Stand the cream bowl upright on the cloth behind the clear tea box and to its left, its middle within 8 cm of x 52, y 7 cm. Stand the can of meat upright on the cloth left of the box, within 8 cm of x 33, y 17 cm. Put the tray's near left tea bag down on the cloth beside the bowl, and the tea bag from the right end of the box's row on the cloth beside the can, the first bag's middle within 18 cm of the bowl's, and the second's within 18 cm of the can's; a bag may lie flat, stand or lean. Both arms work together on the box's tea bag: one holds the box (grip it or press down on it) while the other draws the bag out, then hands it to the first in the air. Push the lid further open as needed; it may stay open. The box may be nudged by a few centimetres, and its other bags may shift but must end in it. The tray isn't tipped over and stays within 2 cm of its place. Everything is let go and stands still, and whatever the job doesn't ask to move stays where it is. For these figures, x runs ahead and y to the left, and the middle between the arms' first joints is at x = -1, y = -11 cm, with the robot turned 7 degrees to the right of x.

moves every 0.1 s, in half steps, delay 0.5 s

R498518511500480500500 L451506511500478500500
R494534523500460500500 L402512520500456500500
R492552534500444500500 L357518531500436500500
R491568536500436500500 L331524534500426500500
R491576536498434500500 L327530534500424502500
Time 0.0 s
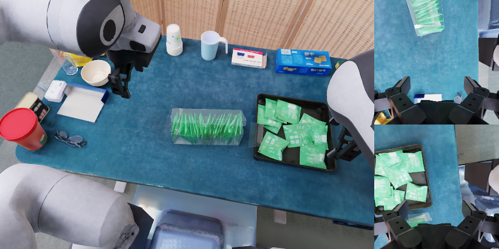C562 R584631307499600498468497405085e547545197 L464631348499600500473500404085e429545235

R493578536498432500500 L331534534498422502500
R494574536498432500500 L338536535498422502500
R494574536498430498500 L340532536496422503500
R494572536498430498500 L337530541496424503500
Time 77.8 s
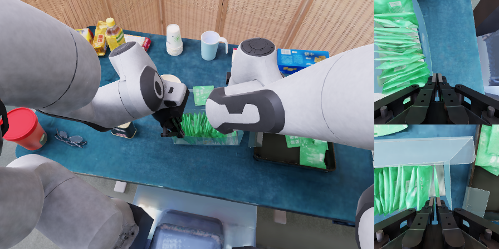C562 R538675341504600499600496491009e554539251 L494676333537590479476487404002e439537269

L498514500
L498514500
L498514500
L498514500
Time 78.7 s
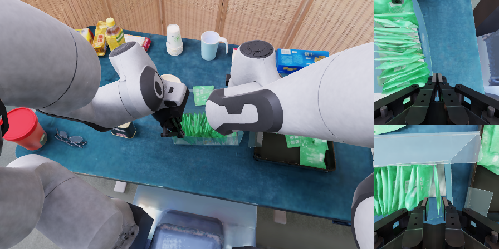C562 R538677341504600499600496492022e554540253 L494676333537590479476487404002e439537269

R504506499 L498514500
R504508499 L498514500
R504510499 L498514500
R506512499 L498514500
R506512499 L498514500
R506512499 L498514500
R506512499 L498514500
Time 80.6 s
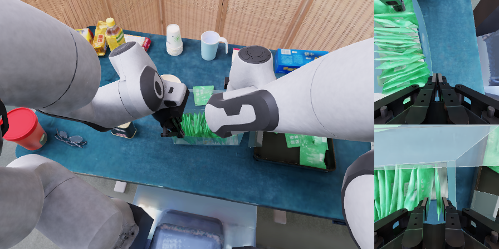C562 R537681341503600499600497492022e554541256 L494676333537590479476487404002e439537269

L498514500
L498514500
L498514500
L498514500
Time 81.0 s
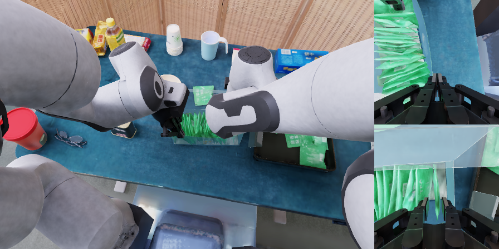C562 R538681341504600499600496492022e554541256 L494676333537590479476487404002e439537269

L498514500
L498514500
L498514500
L498514500
L498514500
L498514500
L498514500
R500498500500500500478 L498514500
R500498498500500500478 L498514500
R500500498500500500481 L498514500
R500500498500500500491 L498514500
R500500498500500500492 L498514500
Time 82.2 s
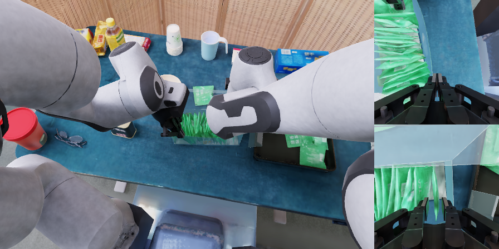C562 R538681341504600499600496491022e554541256 L494676333537590479476487404002e439537269

R500500500500500500492 L498514500
R500500500500500500492 L498514500
L498514500
L498514500
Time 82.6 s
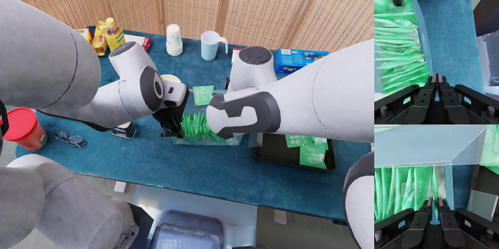C562 R538681341504600499600496491008e554541256 L494676333537590479476487404002e439537269

L498514500
L498514500
L498514500
L498514500
L498514500
L498514500
L498514500
L498514500
L498514500
L498514500
R498482498 L498514500
R498466498 L498514500
R497440493506500501492 L498514500
R495422487508500500492 L498514500
R494408479513500502492 L498514500
R492402471513500502492 L498514500
R492400467509500502492 L498514500
R491400465 L498514500
R487402466501500504492 L498514500
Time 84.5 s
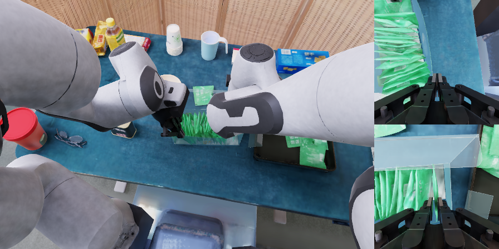C562 R539677342504600502600496491008e555540252 L494676333537590479476488404002e439537269

R485404466 L498514500
R475390474499496504492 L498514500
R466374482497494505492 L498514500
R460392491489516516492 L496496501
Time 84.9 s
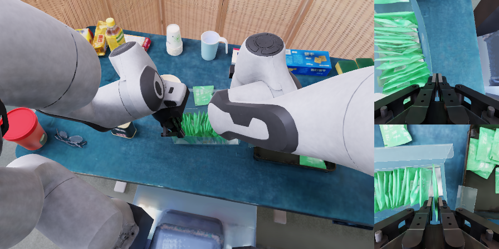C562 R539663341505599510599496491008e555537238 L494676333537590479476488404002e439537269

R455416498483536530492 L496478501
R458448504477554539492 L494448501
R465470509473564542492 L490420500
R468480512472570544492 L488392502
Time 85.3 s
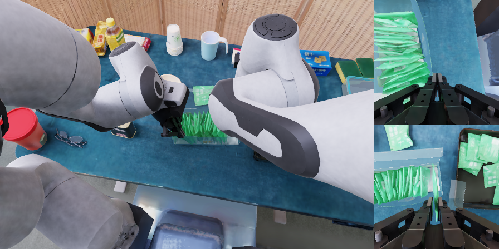C562 R539649338507599512599495489008e555537225 L494676333537590479476488404002e439537269

R465480517472572544492 L483372507
R459478520472572544492 L482372514499500494499
R455474523472570546492 L483380515498500488499
R453470523472570546492 L486392521496502480499
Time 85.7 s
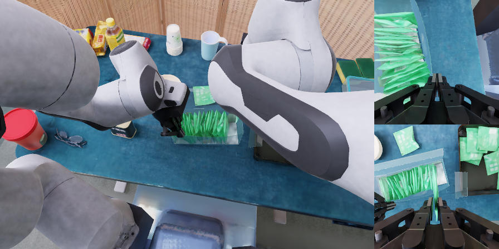C562 R535636336497600507596505471008e556537219 L494675333536591479475488404002e438537267

R454468525472570546492 L487400527493502475499
R454468525472570546492 L492404532494506469499
R453466523472570546492 L497402539495508464499
R453466523472570548492 L501400540495508460499e502498512
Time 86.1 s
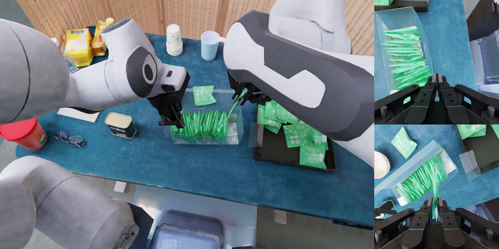C562 R532633337479598502576517437008e556537222 L495660335539590479474489404002e432538257

R453466523474570548492 L504398542495510460499e506496519
R457468520474570548492 L504398544495510460499
R459472520476572545492 L505402548495510462499
R461472518478574543492 L505404550495510462499
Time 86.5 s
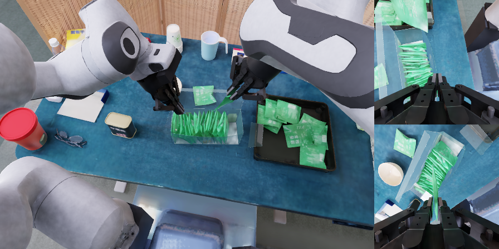C562 R527630340460592503542521412008e557537224 L494647339550584478473491404002e427539252

R462468515480574543492 L505406550495512460499
R469474506486552531492 L503432536497510472499
R473480499493528520492 L501458524499510484499
R479484498498512513492 L500478510499508492499
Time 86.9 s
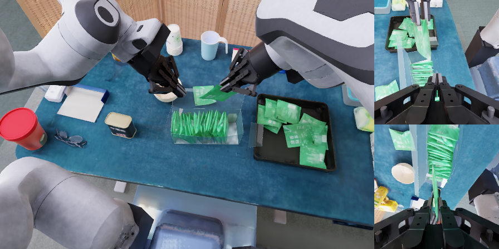C562 R522626344444582510503514401008e557537223 L496633345566572476470495405002e426539253

R480486500500506510492 L502484502499508494499
R480488502501504508492 L500486498499508496499
R480490502501502508492 L498486498499508496499
R484492501 L496488501500506498499
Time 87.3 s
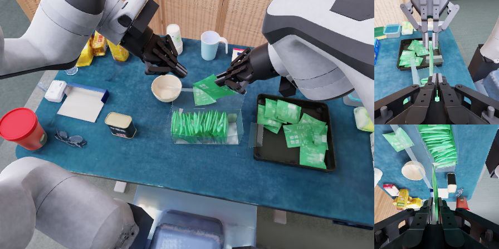C562 R519623346436574522469502405008e557537220 L497621351576559474469499405002e426538258

R488496500 L496492503
R494498501 L496498501
L496502501
L496502499
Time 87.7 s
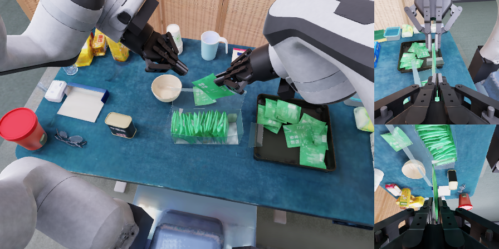C562 R518622346435572524466500406008e557537219 L497620352577558473467499406002e427538259

L496502499
L496502499
L496500499
L496502499
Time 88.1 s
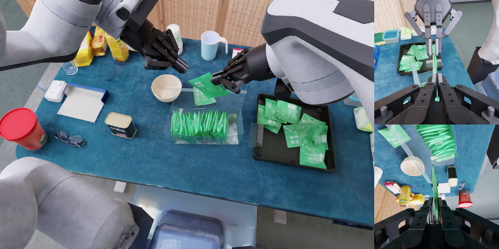C562 R516622346433571524465500406008e557537219 L497619352577557471465500406002e427538260

hold
hold
hold
hold
hold
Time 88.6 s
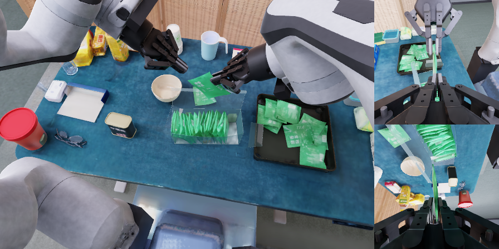C562 R516622346433571524465500406008e557537219 L497619352577557471465499406002e428538261

hold
L507504497500500500539
L513508495500500500539
L523516494500500500535
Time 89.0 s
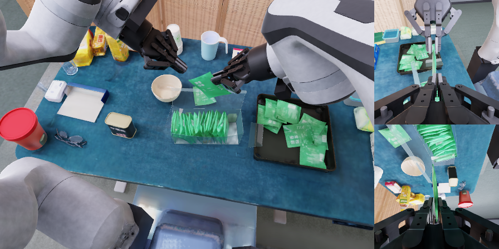C562 R517622346433570525465500406008e557537219 L497619352577557471465499406002e428538261

L533524492500498500527
L543532490500498498518
L547536491502496498509
L548534493502494498500
